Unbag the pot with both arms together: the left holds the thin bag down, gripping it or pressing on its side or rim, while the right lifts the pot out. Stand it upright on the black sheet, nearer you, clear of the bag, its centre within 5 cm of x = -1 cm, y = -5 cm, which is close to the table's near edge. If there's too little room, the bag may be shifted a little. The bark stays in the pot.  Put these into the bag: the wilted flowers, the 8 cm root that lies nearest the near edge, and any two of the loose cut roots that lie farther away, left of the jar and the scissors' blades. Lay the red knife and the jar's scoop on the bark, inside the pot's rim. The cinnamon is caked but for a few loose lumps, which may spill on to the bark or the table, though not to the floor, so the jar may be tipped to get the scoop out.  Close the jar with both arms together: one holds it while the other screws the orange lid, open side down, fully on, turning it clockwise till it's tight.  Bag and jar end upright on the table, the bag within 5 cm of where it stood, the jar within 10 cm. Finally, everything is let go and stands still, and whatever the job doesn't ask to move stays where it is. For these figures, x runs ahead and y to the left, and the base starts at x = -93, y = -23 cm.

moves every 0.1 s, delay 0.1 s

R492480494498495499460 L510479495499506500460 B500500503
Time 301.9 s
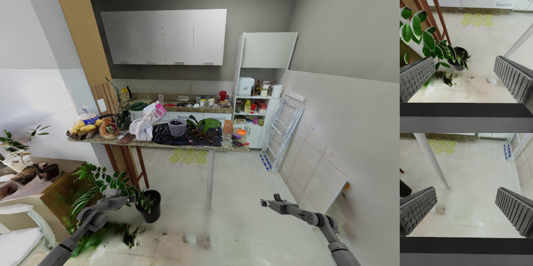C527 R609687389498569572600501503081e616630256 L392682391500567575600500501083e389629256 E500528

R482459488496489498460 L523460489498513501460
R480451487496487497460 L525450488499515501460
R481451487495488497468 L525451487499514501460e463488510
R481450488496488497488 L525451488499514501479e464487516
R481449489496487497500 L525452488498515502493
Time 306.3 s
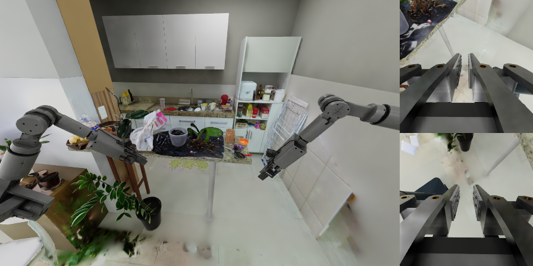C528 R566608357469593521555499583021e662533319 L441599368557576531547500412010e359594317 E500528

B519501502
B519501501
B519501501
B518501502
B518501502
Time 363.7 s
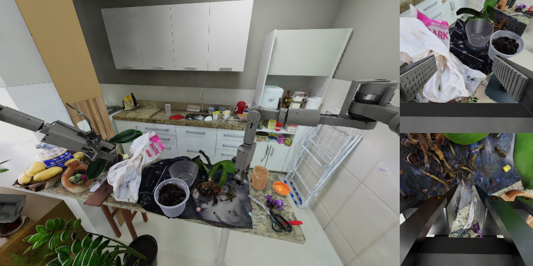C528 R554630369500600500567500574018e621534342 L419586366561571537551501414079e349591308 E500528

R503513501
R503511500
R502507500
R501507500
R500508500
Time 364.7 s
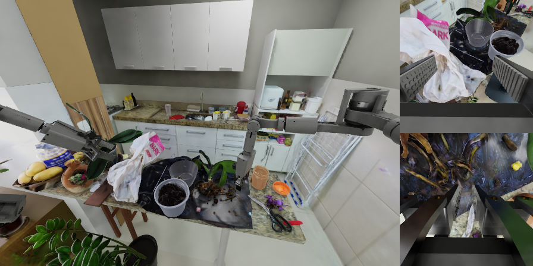C528 R555640369500600500567500575018e622540343 L419586366561571537551501414079e349591308 E500528

R500505500
R500505499
R500504500
R500504500
R500504500
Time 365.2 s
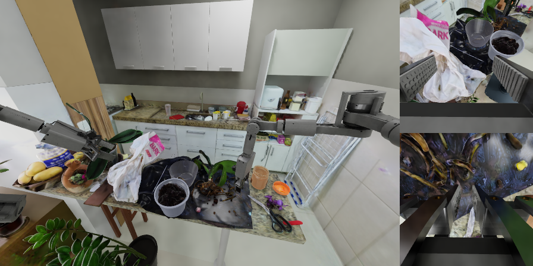C528 R555642369500600500567500575018e621541343 L419586366561571537551501414079e349591308 E500528

R500504500
R500504500
R500504500
R500504500
R500504500
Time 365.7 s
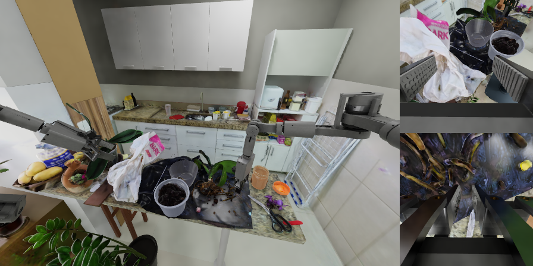C528 R555644369500600500567500575018e621543343 L419586366561571537551501414079e349591308 E500528

R500503499
hold
hold
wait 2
R500502500
R500504500
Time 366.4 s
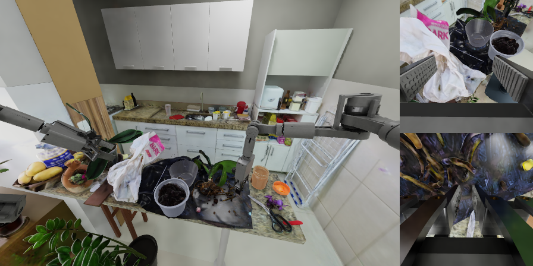C528 R555645369500600500567500575018e621543343 L419586366561571537551501414079e349591308 E500528

R500503500
R500502500
R500503500
R500503500
R500503500
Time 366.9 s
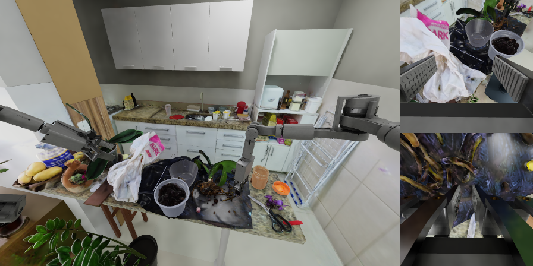C528 R555647369500600500567500575018e621544343 L419586366561571537551501414079e349591308 E500528

R500503500
R500502500
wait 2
R500499500
R500498500
R501498499
hold
R499499501
R497499502
R496499502
R496499502
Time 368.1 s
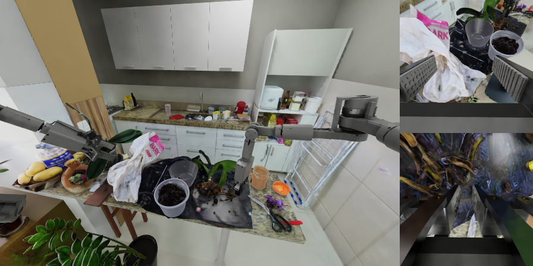C528 R555648369500600500567500575018e620545343 L419586366561571537551501414079e349591308 E500528

R496500503
R496500503
R496499503
R496499503
R497500502
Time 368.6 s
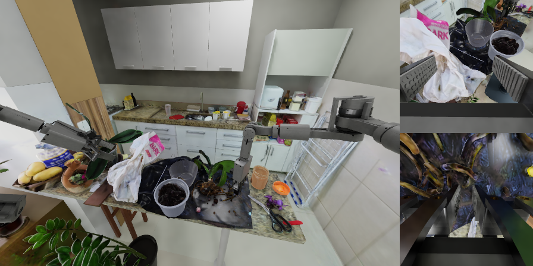C528 R554648370500600500567500574018e618545343 L419586366561571537551501414079e349591308 E500528

hold
hold
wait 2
R499499501
R498499502
R499500502500500500482
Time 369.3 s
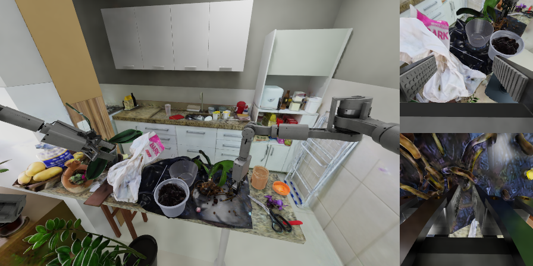C528 R553648370500600500567500574018e618545344 L419586366561571537551501414079e349591308 E500528

R500500501500500500482
R500500500500500500489
R500500500500500500490
R500499500500500500490
R500499500500500500490
R500492500
R500484500
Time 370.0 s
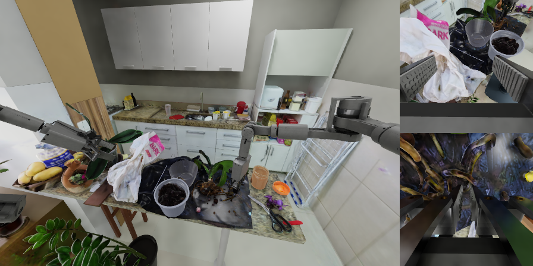C528 R552647371500600500567500575010e617545344 L419586366561571537551501414079e349591308 E500528

R499471501
R500462500
R499458501
R499458502
R491455497
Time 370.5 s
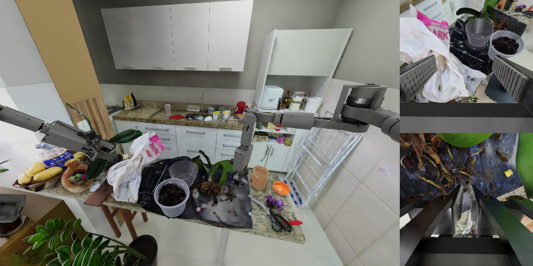C528 R552631371500600500566500575010e618536343 L419586366561571537551501414079e349591308 E500528

R484453492
R488471496
R496491500
hold
hold
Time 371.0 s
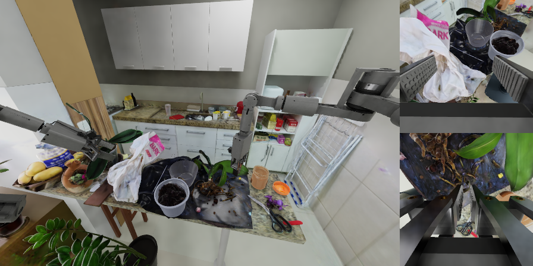C528 R548616369499600500566500575010e612529343 L419586366561571537551501414079e349591308 E500528

hold
R481501508502498503490e490503502
R433503525507493511490e466510506
R383502538513489519490e440517507
R361498536515487521490e426520502
R375496524513487518490e430519497
R417496511509492511490e452513495
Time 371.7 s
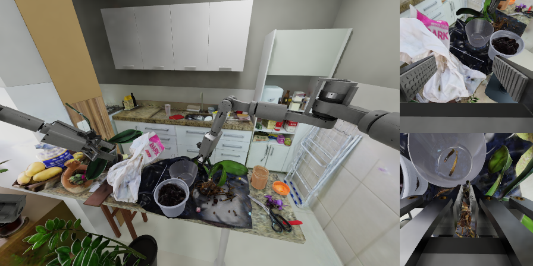C528 R493616385468593518551501586010e592535344 L419586366561571537551501414079e349591308 E500528

R467499502503497504490e480505497
R494500500
hold
hold
hold
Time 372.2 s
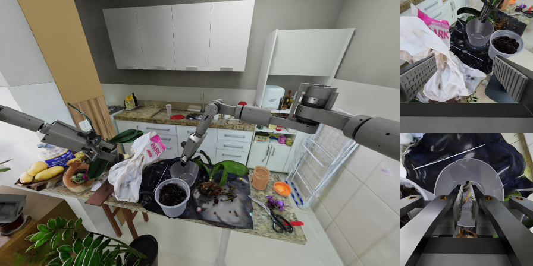C528 R485616385464591519549500587010e582539343 L419586366561571537551501414079e349591308 E500528

hold
R496525504e493515499
R490574509e482544497
R491587504e480551494
R497547497e490527496
R499510497
hold
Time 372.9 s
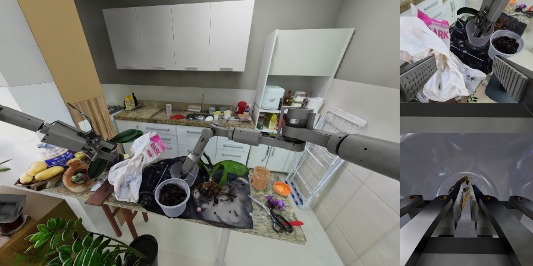C528 R483642388465592520549500587010e577553341 L419586366561571537551501414079e349591308 E500528

hold
hold
R500500500500500500514
R500500500500500500511
R500500500500500500510
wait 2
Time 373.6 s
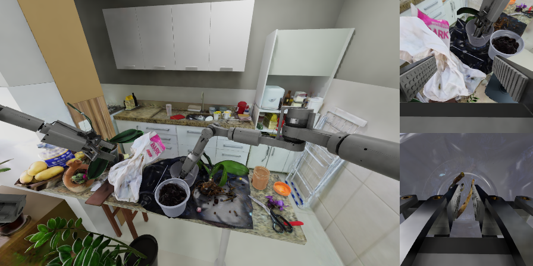C528 R483641388465592520549500587018e577552341 L419586366561571537551501414079e349591308 E500528

hold
hold
R505479497
R509458494
R514450496501500500540
R518452494501501500540
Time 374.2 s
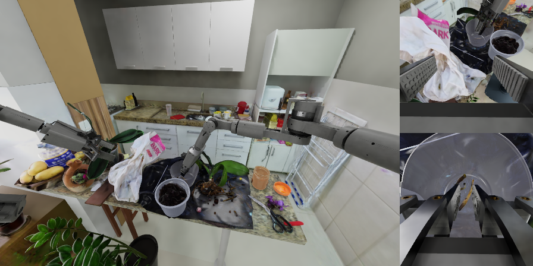C528 R485631386465592520548500588023e582546343 L419586366561571537551501414079e349591308 E500528

R525455493500501500540
R530459491500500500527
R533461491501500500515
R534462490501500500507
R534462490
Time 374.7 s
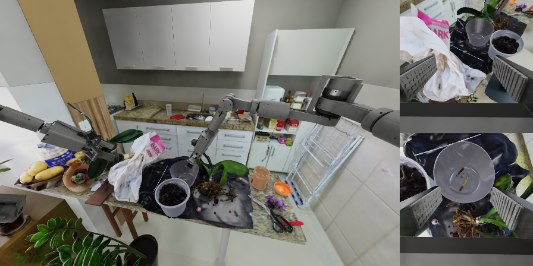C528 R501607380465592520549500587071e599531344 L419586366561571537551501414079e349591309 E500528

R534462490
R519477496
R506493501
hold
hold
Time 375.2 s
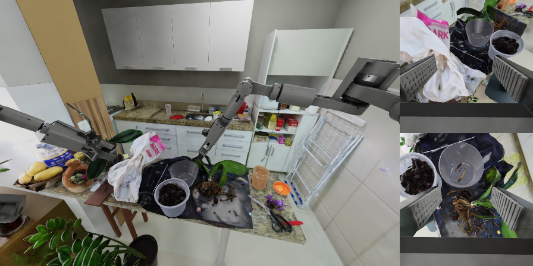C528 R509596378464591521549499587071e610523342 L419586366561571537551501414079e349591308 E500528

R507503502e505498499
R527509506502501498500e520494496
R555517511504502495500e537488491
R580525510505504493500e553482484
R599532501503505492500e564479475
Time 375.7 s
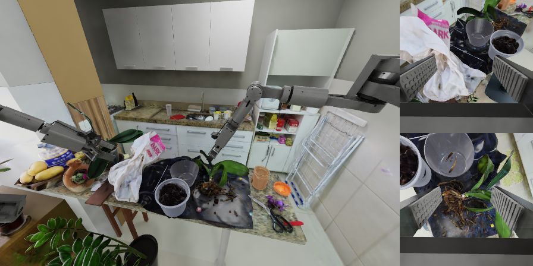C528 R529604381470592526551492586071e624519337 L419586366561571537551501414079e349591308 E500528

R610537485500506493500e569478466
R612538468497507495500e569479457
R605537451494508496500e564481451
R589532441492509498500e555485450
R569526439492509501500e545488453
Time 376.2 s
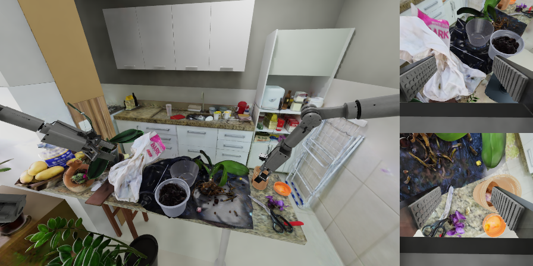C528 R583623362482596522560493580071e654510319 L419586366561571537551501414079e349591309 E500528

R548518448494508502500e533491461
R526509467496505501500e519495476
R509502488e507498491
R501500498
hold
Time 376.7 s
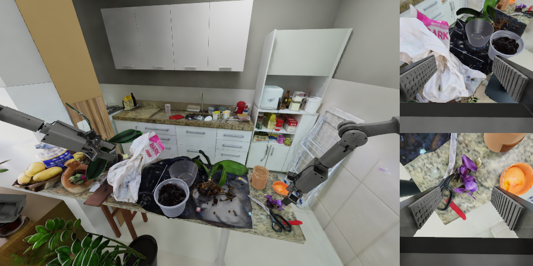C528 R596628347481597517566499575071e665507307 L419586366561571537551501414079e349591308 E500528

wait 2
R498509505500501500500e495503509
R490531514500505499500e480512530
R481548516500507499500e468522545
R480541509499503500500e472521537
R490520501e487510516
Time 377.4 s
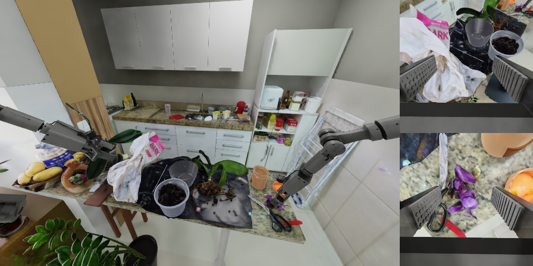C528 R589643353482597518571500570071e658512318 L419586366561571537551501414079e349591308 E500528

R499505499
R500500500
hold
hold
R500500500500500500495
R500499500500500500495
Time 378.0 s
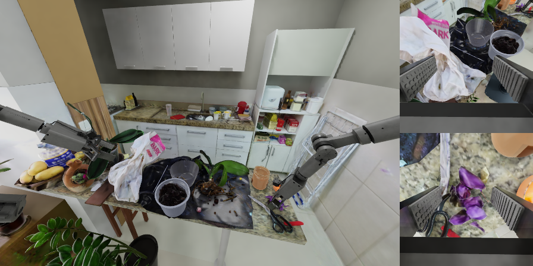C528 R589644353483597518571500571071e655514321 L419586366561571537551501414079e349591308 E500528

R500499500500500500495
R500500500500500500493
R500500500500500500493
R500499500500500500493
R500500500500500500493
